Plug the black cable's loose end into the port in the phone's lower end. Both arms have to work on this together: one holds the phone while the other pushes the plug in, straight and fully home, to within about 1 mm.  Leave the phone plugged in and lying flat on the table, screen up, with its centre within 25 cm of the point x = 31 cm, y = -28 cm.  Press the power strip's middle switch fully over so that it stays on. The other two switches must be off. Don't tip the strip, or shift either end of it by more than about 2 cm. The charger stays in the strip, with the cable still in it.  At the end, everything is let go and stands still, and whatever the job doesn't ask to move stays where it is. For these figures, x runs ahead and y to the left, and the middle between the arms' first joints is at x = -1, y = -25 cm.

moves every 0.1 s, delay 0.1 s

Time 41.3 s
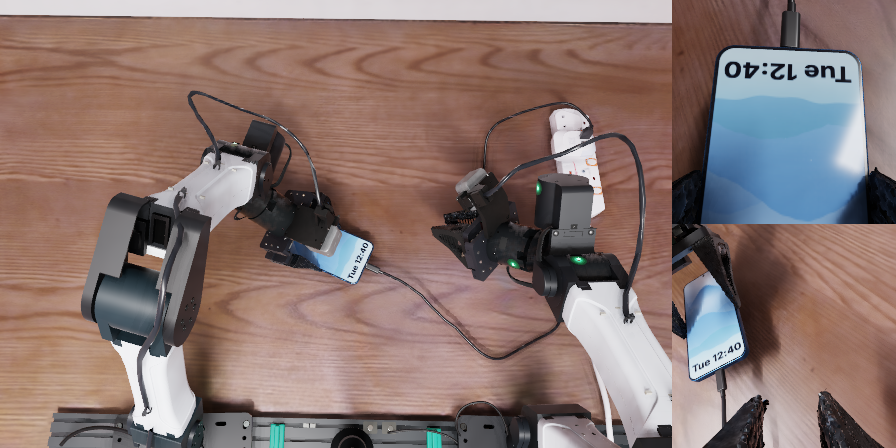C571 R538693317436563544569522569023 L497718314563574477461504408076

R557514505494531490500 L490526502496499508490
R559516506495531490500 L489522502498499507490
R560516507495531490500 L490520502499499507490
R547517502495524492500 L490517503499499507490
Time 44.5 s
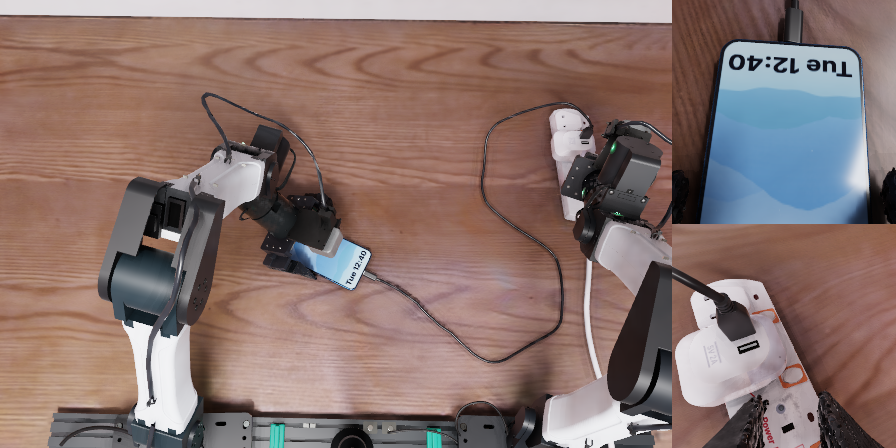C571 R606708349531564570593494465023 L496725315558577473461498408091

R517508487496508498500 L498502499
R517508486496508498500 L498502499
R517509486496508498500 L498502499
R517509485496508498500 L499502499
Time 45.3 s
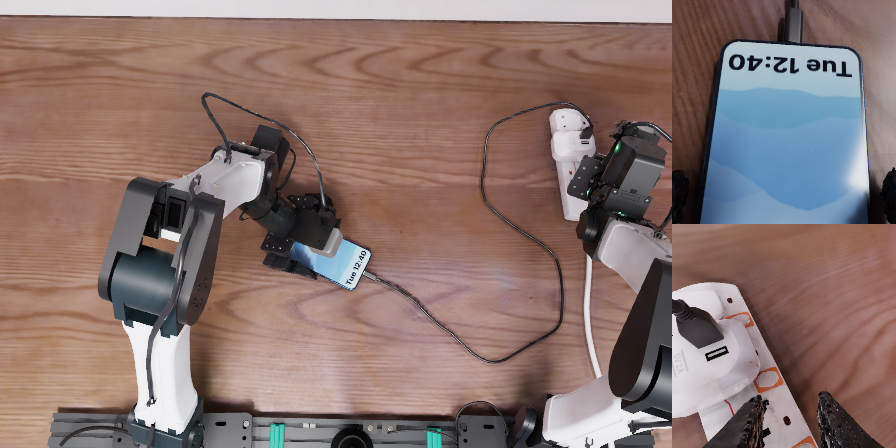C571 R610708348537564568591491459023 L496725315558577473461498408091

R499507494 L499502499
R499504497 L498502499
R499501499 L499502499
L499502499
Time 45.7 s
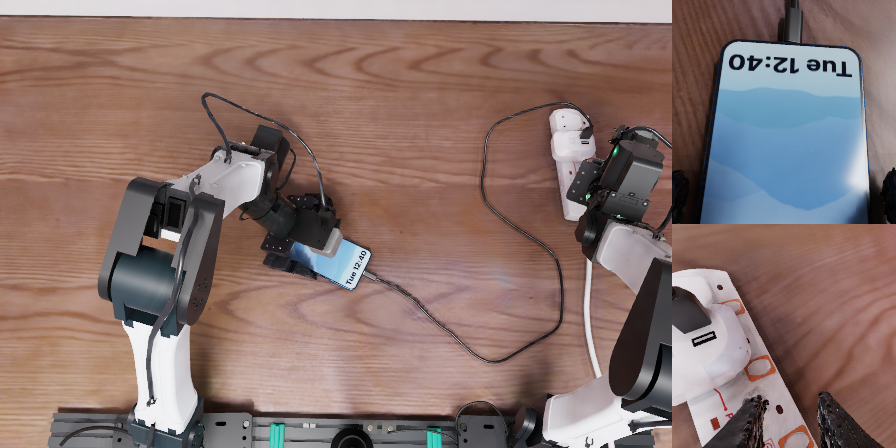C571 R610710346538565566590490458023 L496725315558577473461498408091

L498502499
L499502499
L499502499
L499502499
R504505506 L499489499
R509510512 L499477499
R509514514 L497465500
R508508519 L497455501503499498500
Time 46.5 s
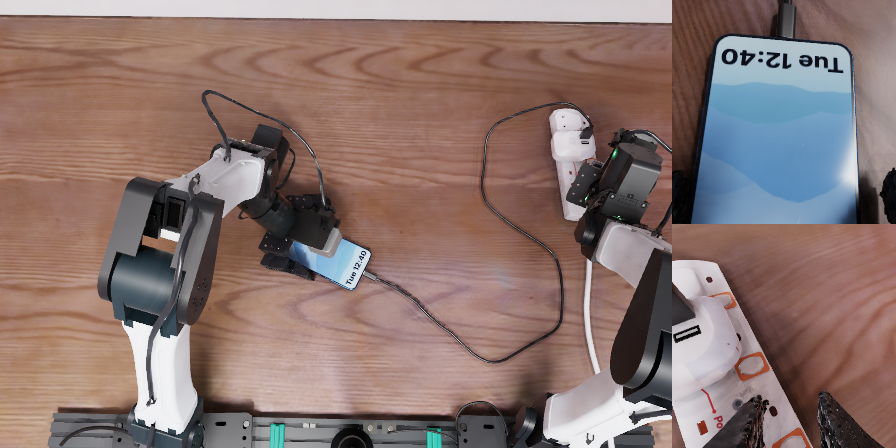C571 R612716346538567563590490457023 L493725313554578470461491408091

R505498522503498500500 L495445502506499495500
R503496522503498500500 L495436505509500493500
R501496519503498499500 L493436504510501491500
R500496517503498499500 L493442502510502491500
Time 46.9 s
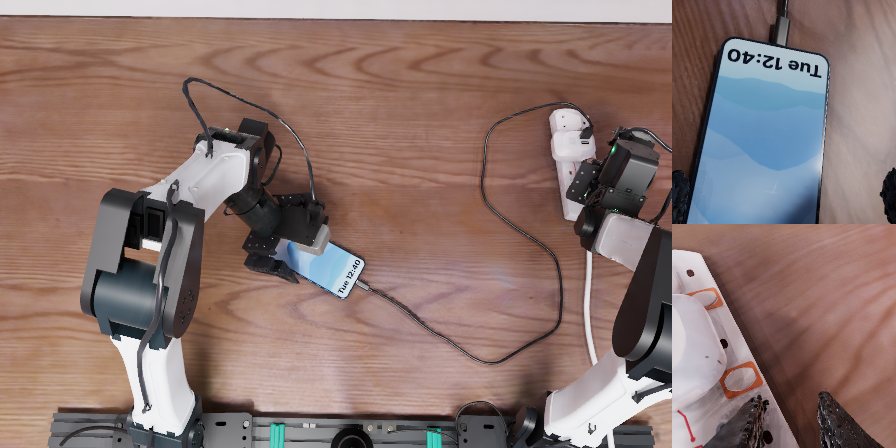C571 R614718349538567563590490457023 L488716311551580468464486408091

R498495515503498500500 L494450501510502491500
R497493514503497500500 L501460503510502491500
R497493513503497500500 L502462503510502491500
R497493512502497500500 L503463502509502491500
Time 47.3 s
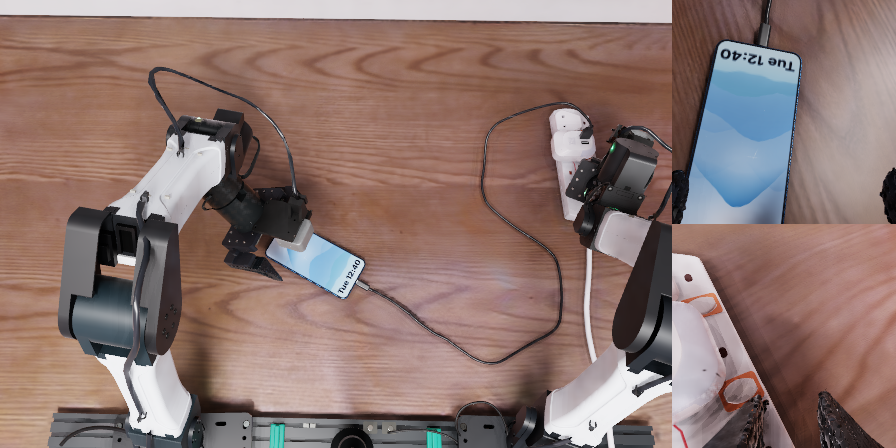C571 R614719350538567564590490457023 L483708309552580468464487408091

R497493512502498500500 L502462502510502491500
R497493511502498500500 L503463504510502491500
R497494508 L505465503510502491500
R498497505 L506467503510501491500
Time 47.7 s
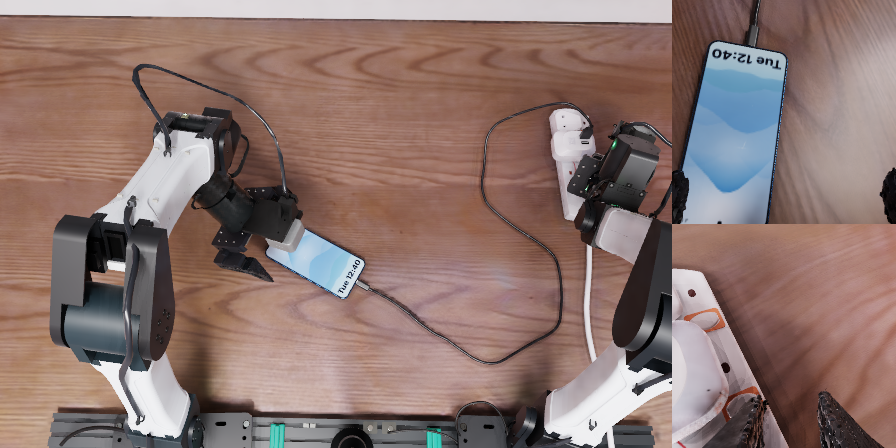C571 R615717352539565565590490457023 L480704308552579468463487408091

R498499502 L506467503509501491500
L505467502509501492500
L506468503509501492500
L508470504509501492500
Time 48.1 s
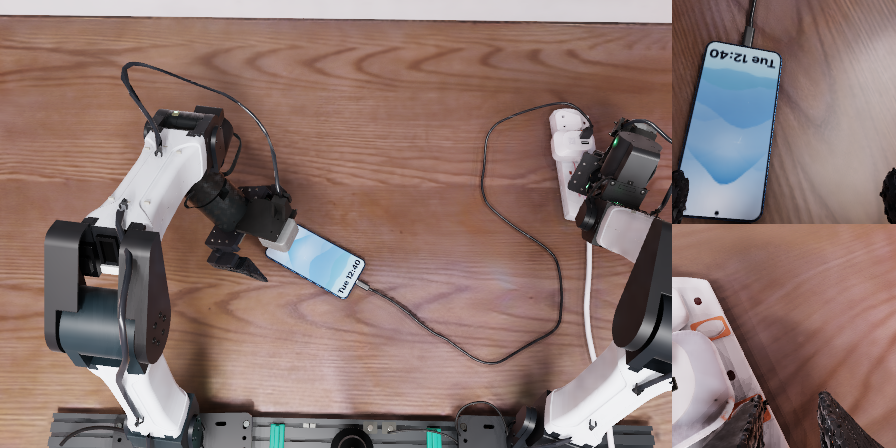C571 R615717353538565565590491457023 L478702308552579468463487408091

L510472505509501492500
L510473504509500492500
L510474504509500492500
L510474503509500492500
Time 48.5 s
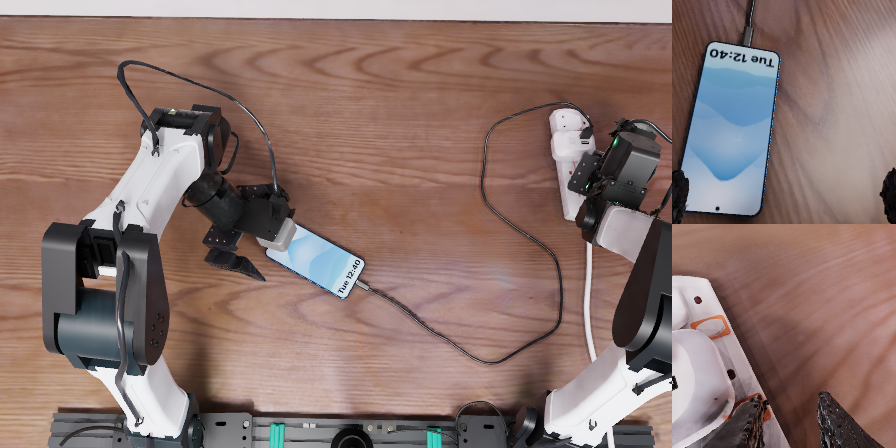C571 R615717353538565565590491457023 L478701308552579468462488408091

L510477503507500492500
L509484502504500493500
L507492502502500495500
L504497500
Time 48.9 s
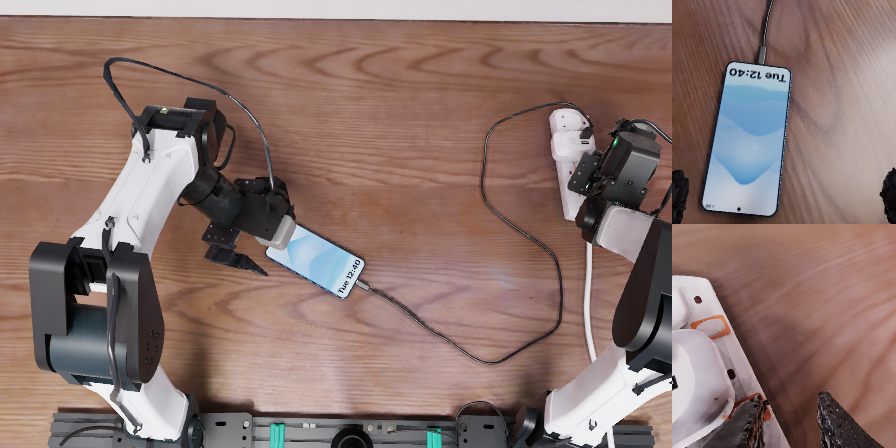C571 R615717353538565565590491457023 L479696309556578473462496408091

L502498500
hold
hold
hold
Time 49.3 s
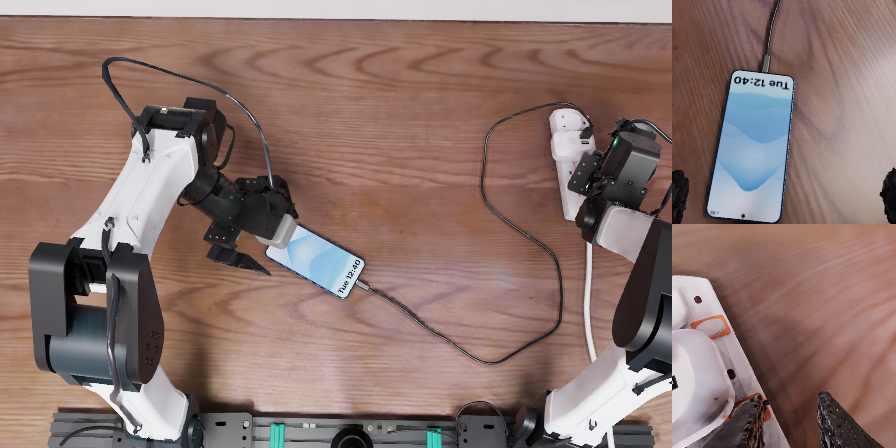C571 R614717353538565565590491457023 L480695309558577474462498408091

hold
R496501502
R492502503
R493503503
R498504501
R501506500
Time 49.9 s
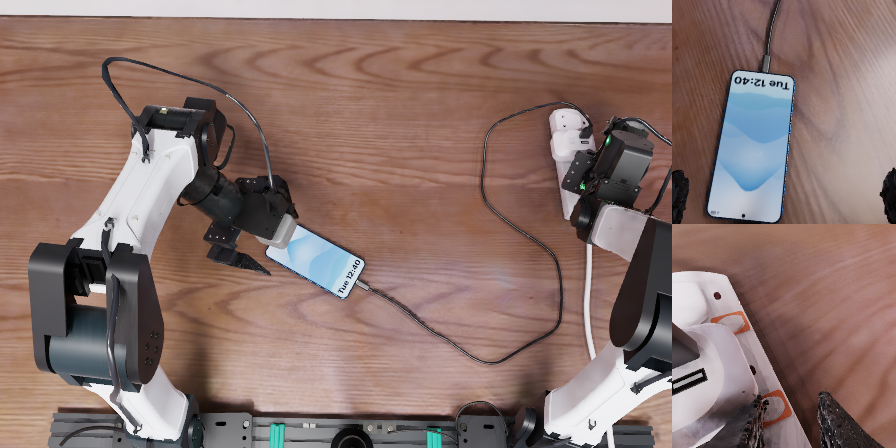C571 R612717354537566566591490459023 L480695309558577474462498408091

R501506500
R499508499
R497510497
R495512496
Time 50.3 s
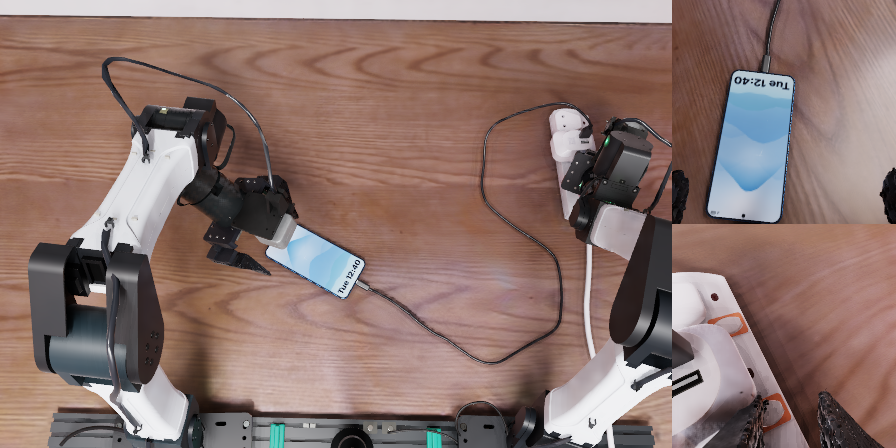C571 R612718354537565566591490459023 L480695309558577474462498408091

R493515494
R492517493
R491519492
R490519492497499502500
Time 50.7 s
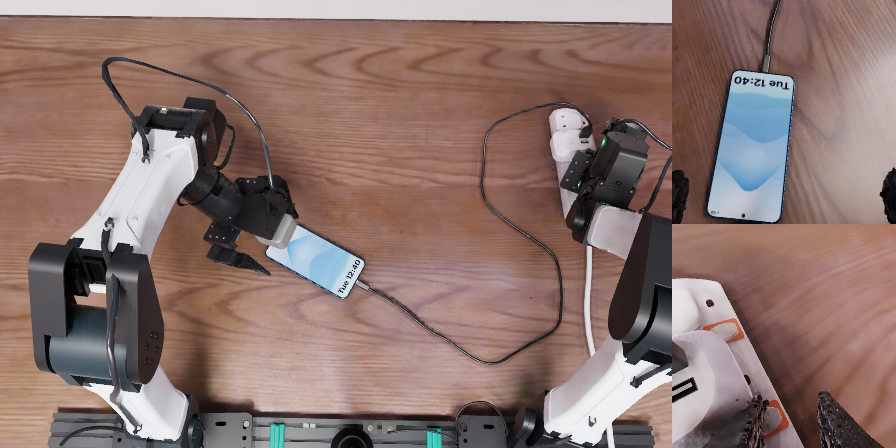C571 R613718355540563567590489457023 L480695309558577474462498408091

R490518491497499503500
R490518491496499503500
R490518491496499503500
R490518491496499503500
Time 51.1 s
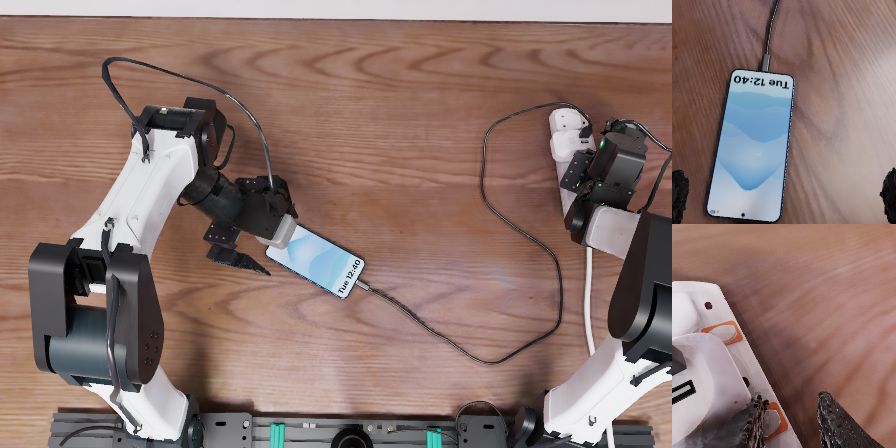C571 R613718355541562567589489456023 L480695309558577474462497408091

R490518491496498503500
R490518491496498503500
R491517492496498503500
R492517492495498503500
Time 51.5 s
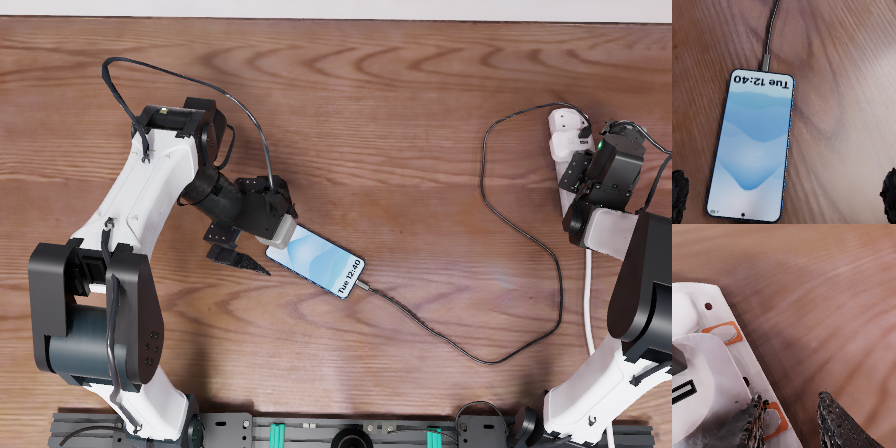C571 R613718355541561568589489456023 L480695309558577474462497408091

R493515493496498503500
R493515494496498502500
R493515494495498502500
R493515494495498502500
R493514494495498502500
R493514494495497502500
R493514494495497502500
R493514494495497502500
R493514494496498502500
R493514494495498502500
R498505495495498502500
R502494497495497502500
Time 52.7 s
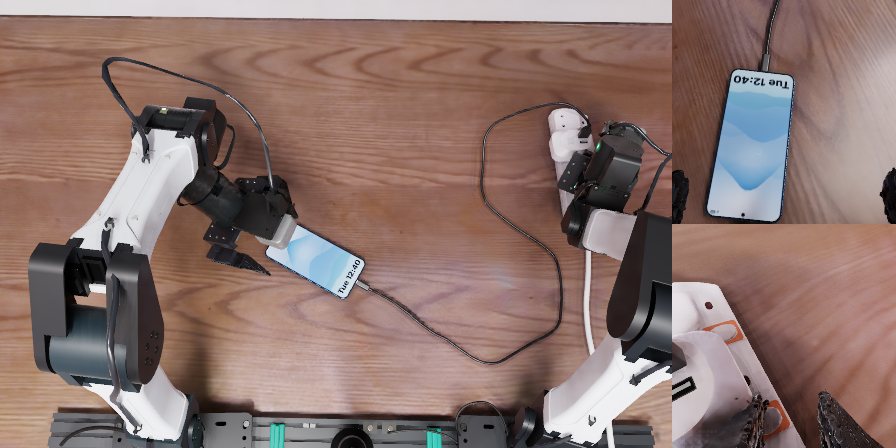C571 R612718355541561568589490455023 L480695309558577474462497408091

R500486493496497502500
R499479489498497501500
R496477479
R497475472503500498500
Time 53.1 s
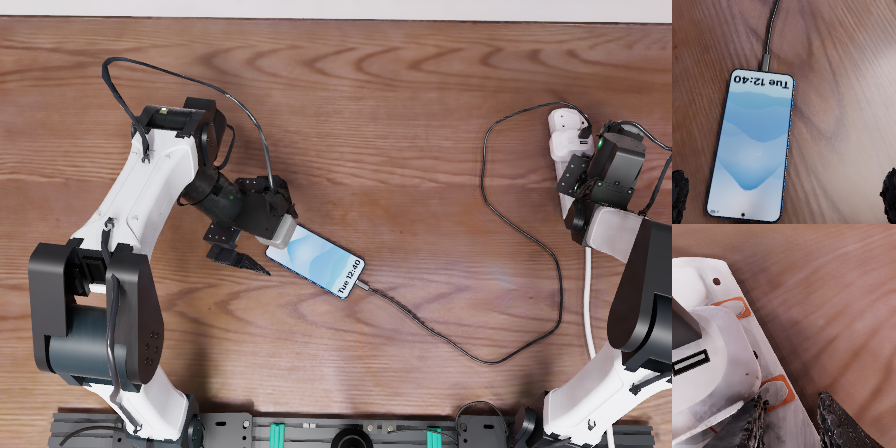C571 R610718351537567564590491458023 L480695309558577474462497408091

R498475471504501497500
R503475484505502497500
R505473490506502496500
R506472492506502496500
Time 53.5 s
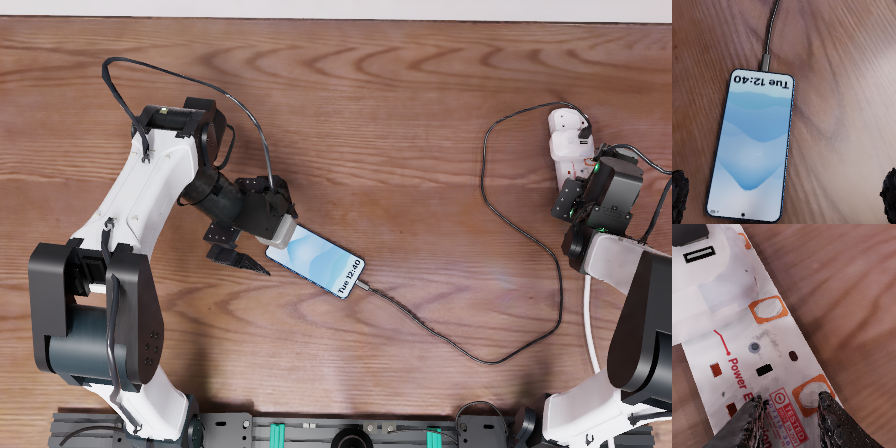C571 R606718341534570563591491460023 L480695309558577474462497408091

R505471491506502496500
R507471494507502496500
R508470497508502496500
R509469500508503495500
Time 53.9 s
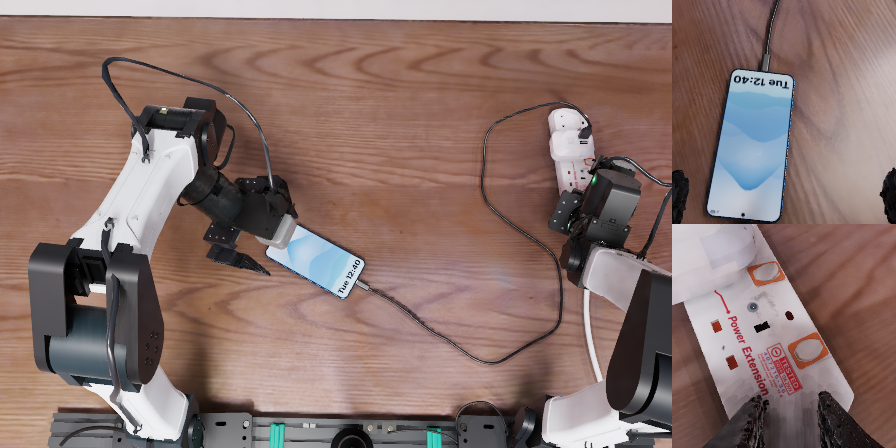C571 R603719335533571561591491461023 L480695309558577474462497408091

R509469501509503495500
R509469501509503495500
R510470500508503495500
R511469504509503495500
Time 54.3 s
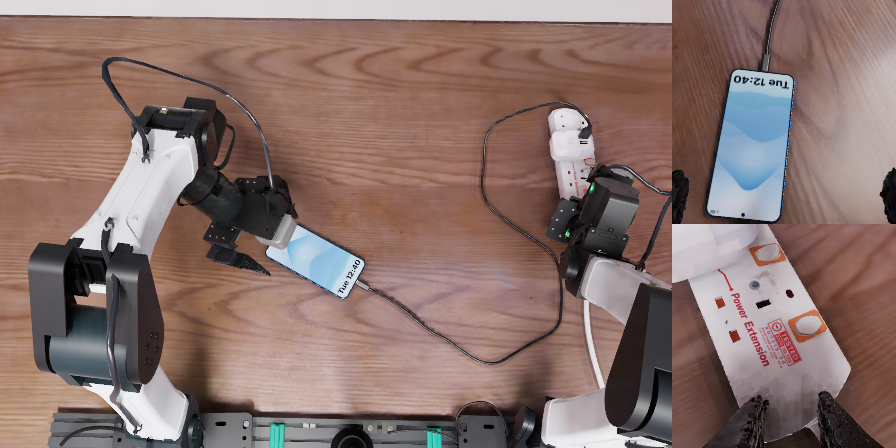C571 R602718333533572562592491461023 L480695309558577474462497408091

R512469507509503495500
R512471508508503495500
R512471508508503495500
R512471509508503495500
R512471509508503495500
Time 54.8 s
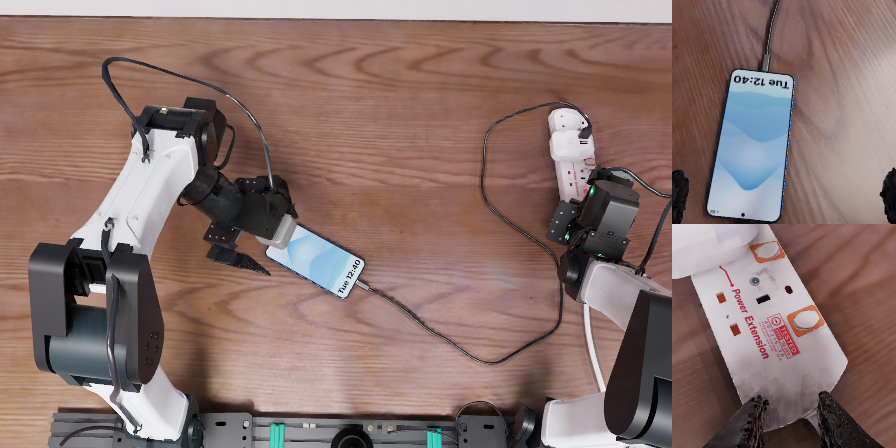C571 R602717332533571562592491461023 L480695309558577474462497408091

R512475507507503496500
R511482506505503497500
R509488505503503497500
R507491505502502498500
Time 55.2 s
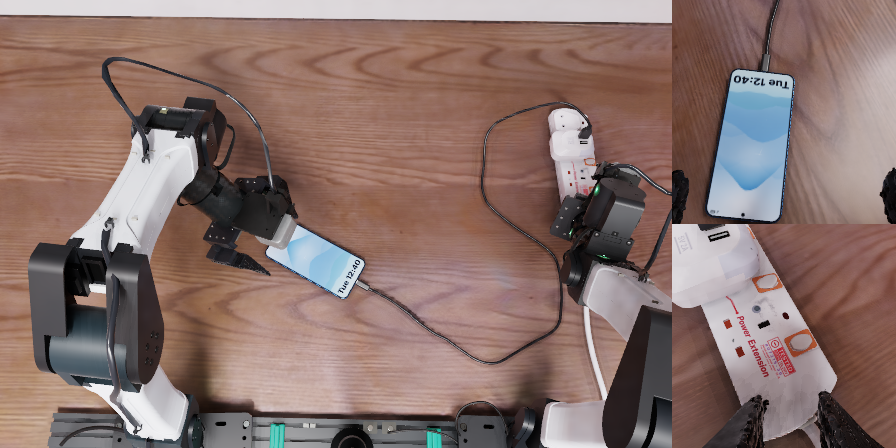C571 R603712333535567565591491460023 L480695309558577474462497408091

R506493504
R504496502
R502499500
R502499500
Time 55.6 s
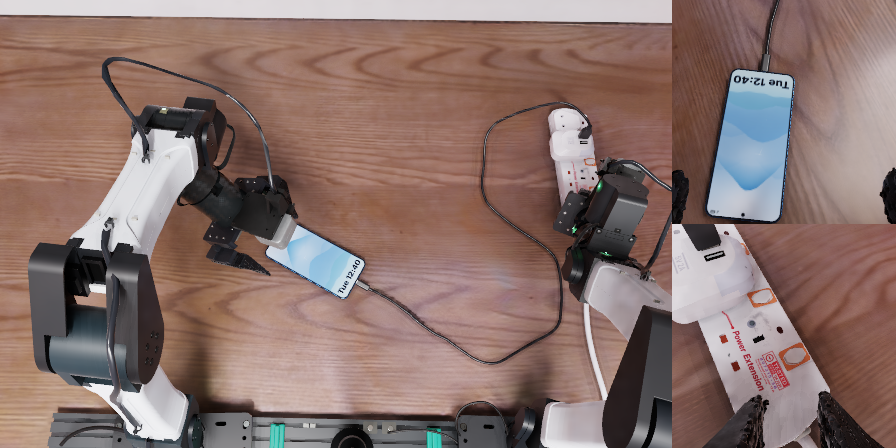C571 R604711334537566566591490459023 L480695309558577474462497408091

hold
hold
hold
hold
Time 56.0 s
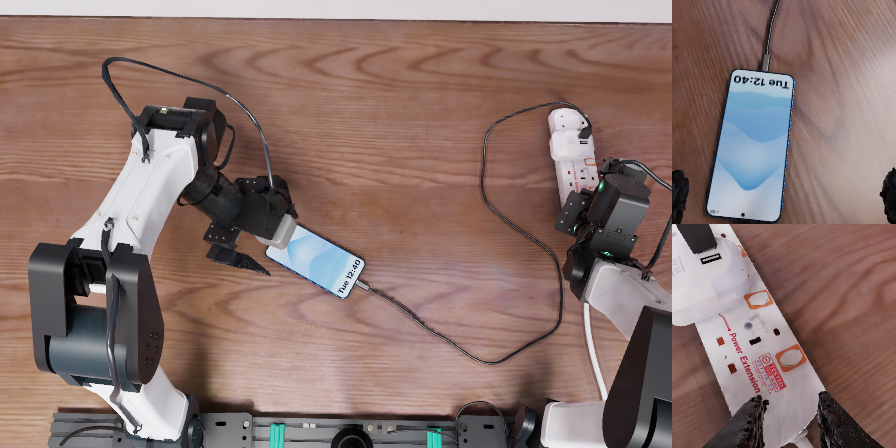C571 R604711334537566566590490458023 L480695309558577474462497408091

hold
hold
hold
hold
